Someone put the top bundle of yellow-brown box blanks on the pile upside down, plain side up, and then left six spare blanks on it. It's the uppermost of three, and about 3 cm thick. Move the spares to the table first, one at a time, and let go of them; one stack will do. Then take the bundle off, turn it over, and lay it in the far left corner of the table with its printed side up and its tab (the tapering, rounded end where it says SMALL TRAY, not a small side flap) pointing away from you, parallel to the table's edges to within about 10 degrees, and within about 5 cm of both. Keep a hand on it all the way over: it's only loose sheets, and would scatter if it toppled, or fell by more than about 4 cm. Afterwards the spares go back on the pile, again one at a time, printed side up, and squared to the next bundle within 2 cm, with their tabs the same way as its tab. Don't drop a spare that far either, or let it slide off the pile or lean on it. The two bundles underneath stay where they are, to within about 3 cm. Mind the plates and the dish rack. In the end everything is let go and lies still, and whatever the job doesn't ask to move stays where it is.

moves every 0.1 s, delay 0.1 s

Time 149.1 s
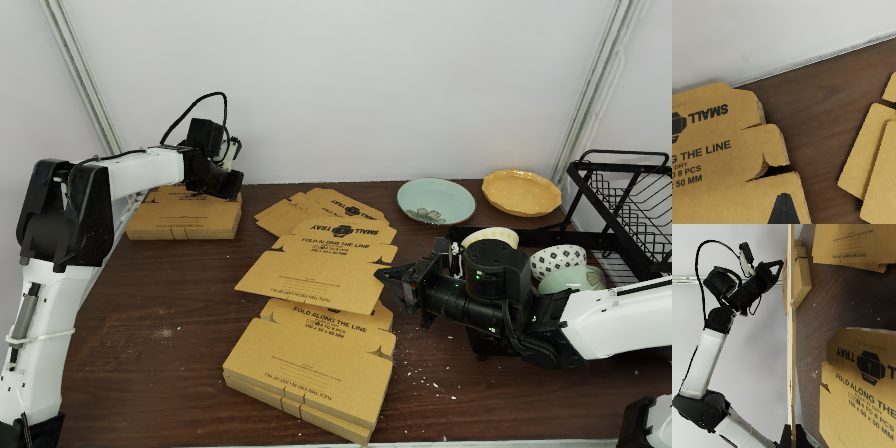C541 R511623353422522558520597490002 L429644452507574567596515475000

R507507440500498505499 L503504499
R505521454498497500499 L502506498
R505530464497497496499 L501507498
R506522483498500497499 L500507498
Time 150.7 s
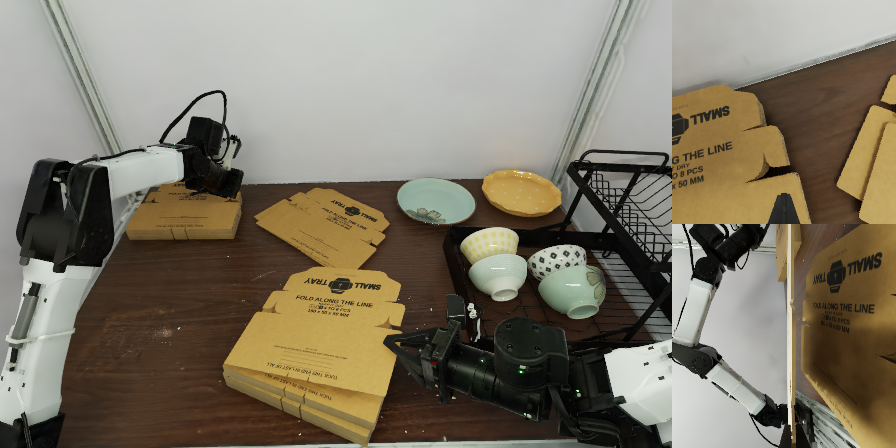C541 R512630333418524553521597490002 L429644452507574567596514475000

L500504500
L500504500
L500502500
hold
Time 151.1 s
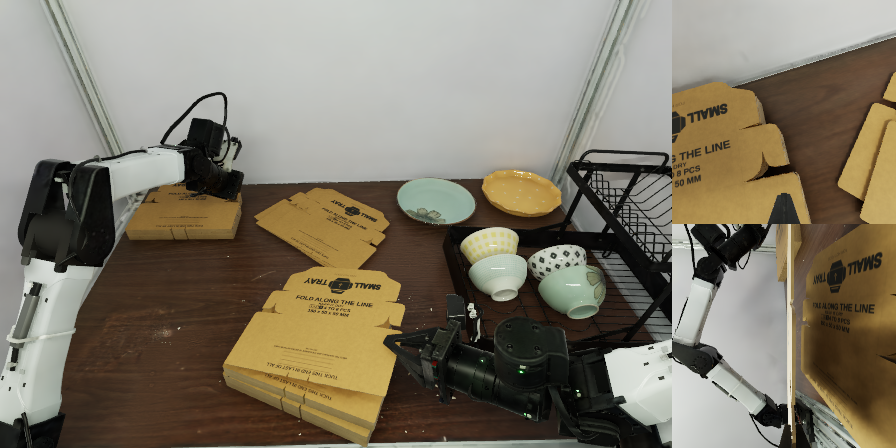C541 R512630333418524553521597490002 L429645452506574567596514475000

hold
hold
R500500503501502503499
R500501506502504507499
R500507505502503506499
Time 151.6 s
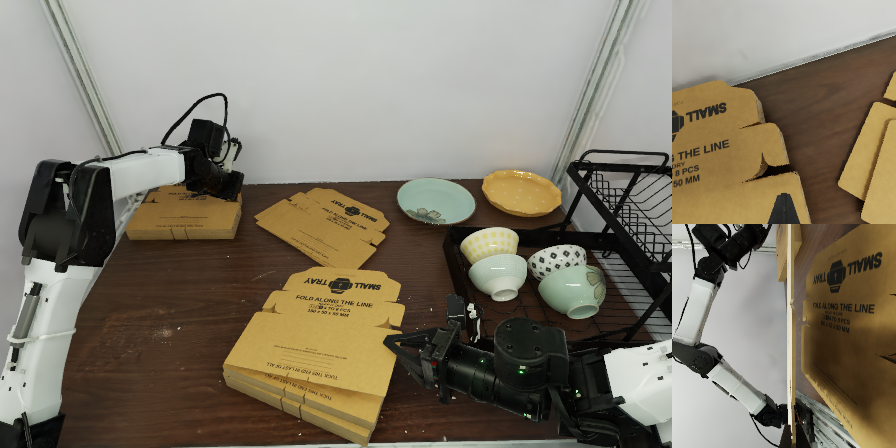C541 R512632334419523553521597490002 L429645452506574567596514475000

R499507504501502505499
R499504502500501503499
R499504502500501501499
R501513501497501494515
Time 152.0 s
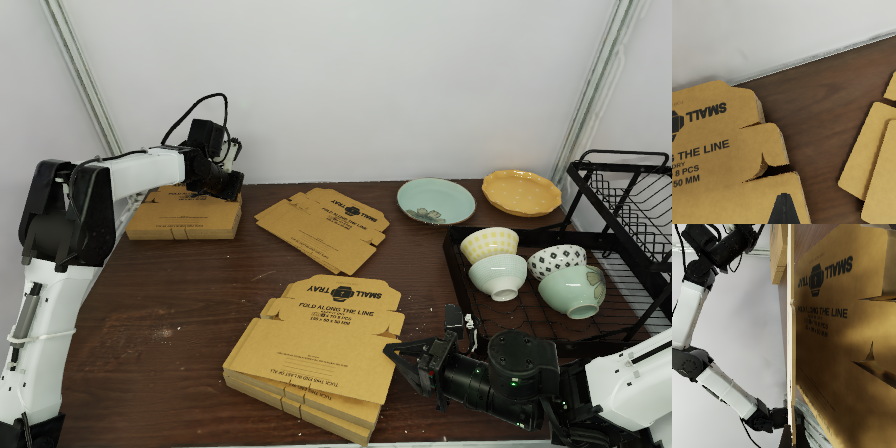C541 R512637334419524554521597490002 L429645452506574567596514475000

R504522500495501487515
R505525500493501481529
R505525500491501478517
R503518500491500478519
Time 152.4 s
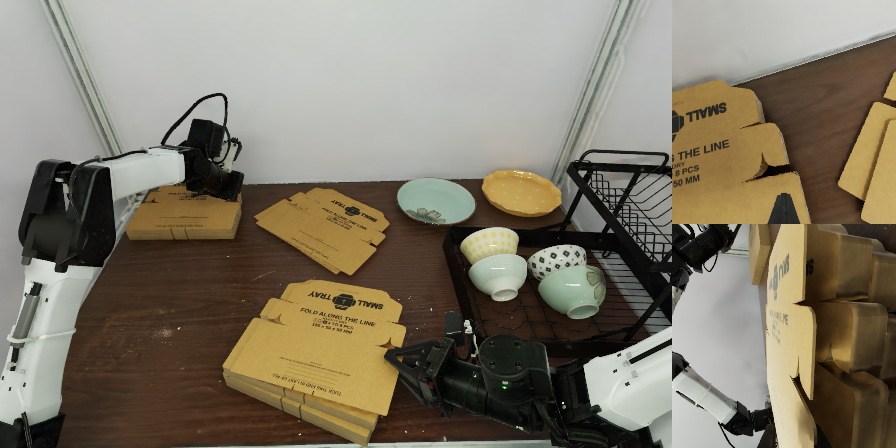C541 R514644333424537553535593485031 L429645452506574567596514475000

R504517500490500478509
R506519499489500477506
R507519498489500477500
R506515499490500478500
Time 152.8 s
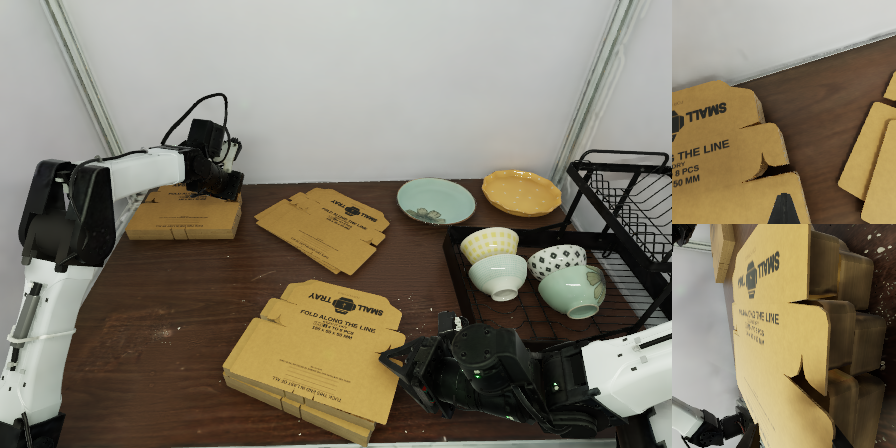C541 R514647333432555549551583479039 L429645452506574567596514475000

R506512499490501479500
R505508501492501483500
R504505502493501486500
R505501502495501491500
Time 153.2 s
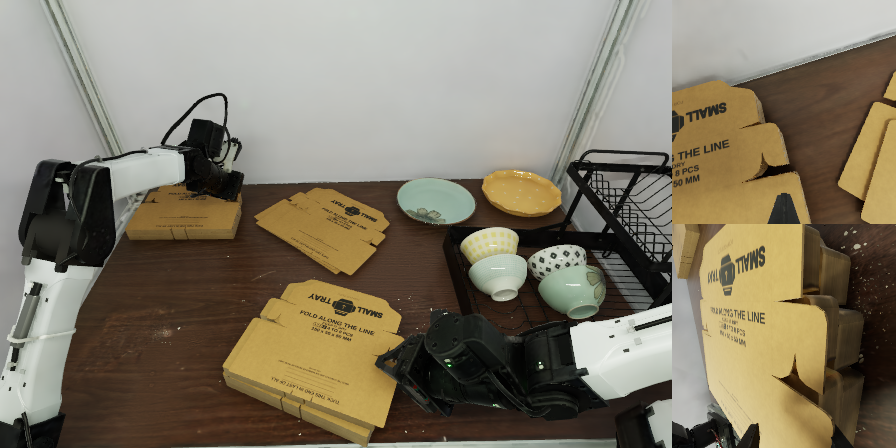C541 R514648332441567545563573474039 L429645452506574567596514475000

R505496502497502495500
R508492501498502498500
R511488500
R511478499500502504500
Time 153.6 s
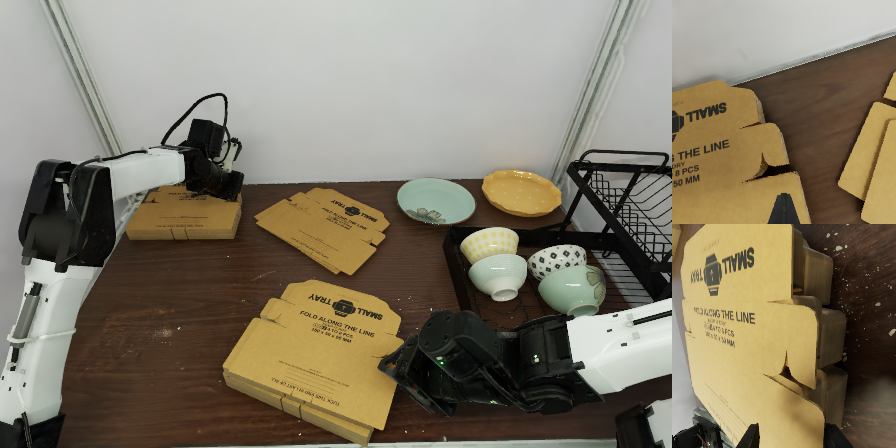C541 R515649332444570544566570473039 L429645452506574567596514475000

R512471498501501506500
R510479499501501504500
R510492500
R510505501499502497500
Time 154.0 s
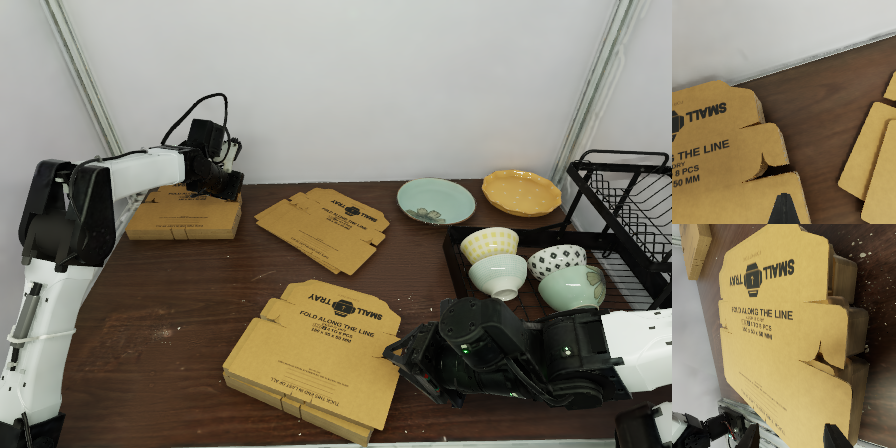C541 R516639332437563546559577474039 L429645452506574567596514475000

R509509501498502495500
R509508501498502496500
R508506501499502496500
R506504501499501497500
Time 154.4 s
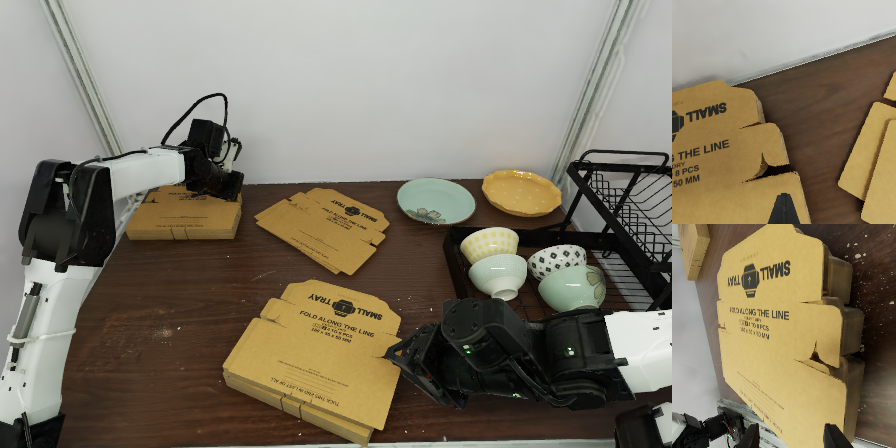C541 R517641331439565545560575473039 L429645452506574567596514475000

R504502501
R503500502
hold
R500497501
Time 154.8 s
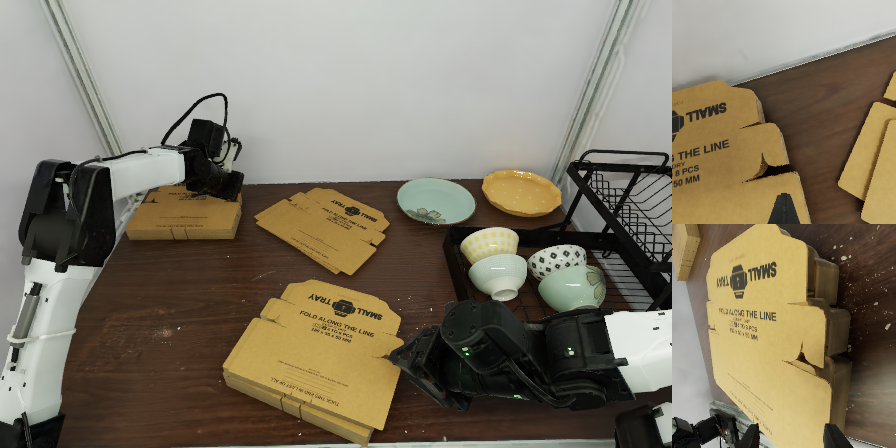C541 R518642331441567545563573473039 L429645452506574567596514475000

R499497501
R499497502
R499497501
R499497501
R498498500
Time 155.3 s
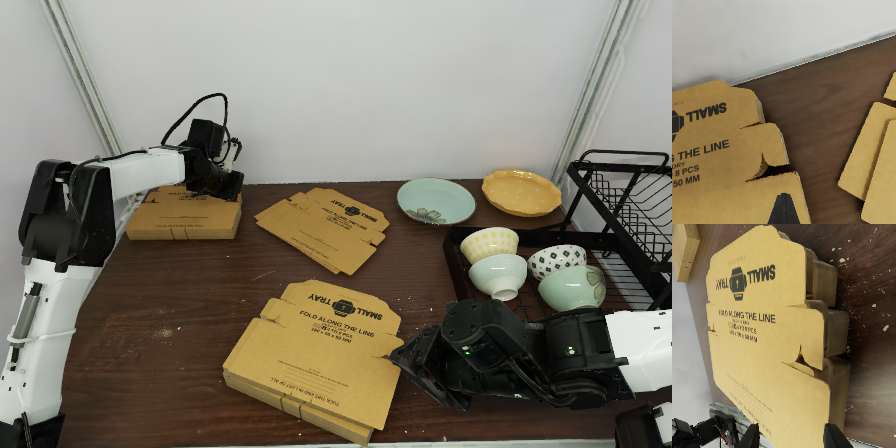C541 R518642331441567545562573473039 L429645452506574567596514475000

R498498500
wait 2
R498505496
R498511493500498501500
R496516494
R496521497
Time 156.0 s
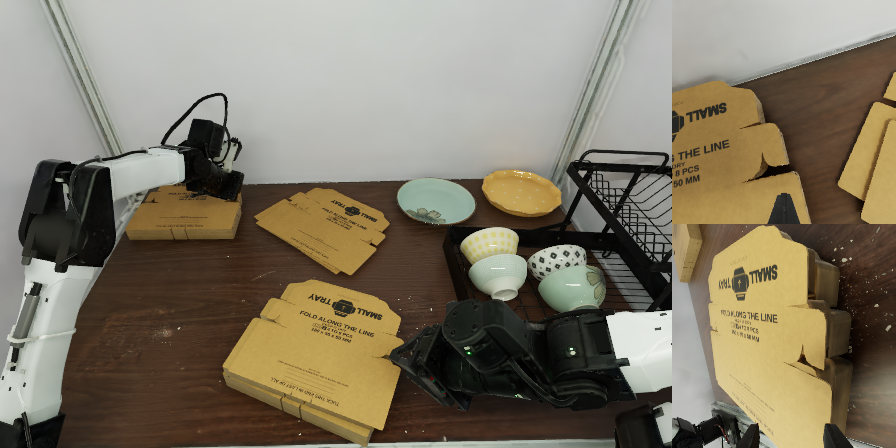C541 R519643331440566545562574473039 L429645452506574567596514475000

R493517498
R492512499
R490506501
R489504502
